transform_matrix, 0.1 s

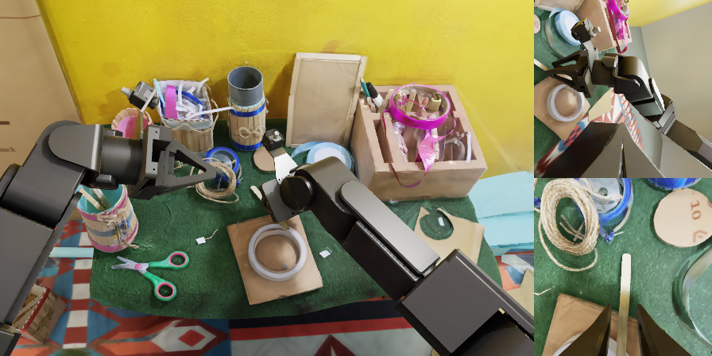R 579 4 33, 33 33 -89, 45 -88 -16, 24. L 518 109 232, 5 -92 -38, -27 -38 88, 0. Camera 184 93 738, 53 -10 -84, -10 -99 6
right matrix: 0.829 0.452 0.328 0.579 0.349 -0.878 0.328 0.004 0.436 -0.157 -0.886 0.033; gripper: 0.024
left matrix: 0.961 -0.272 0.047 0.518 -0.062 -0.378 -0.924 0.109 0.269 0.885 -0.381 0.232; gripper: 0.000

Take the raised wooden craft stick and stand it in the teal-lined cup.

right matrix: 0.833 0.451 0.321 0.578 0.347 -0.878 0.330 0.004 0.431 -0.163 -0.887 0.024; gripper: 0.025
left matrix: 0.961 -0.272 0.046 0.518 -0.062 -0.379 -0.923 0.109 0.269 0.885 -0.381 0.232
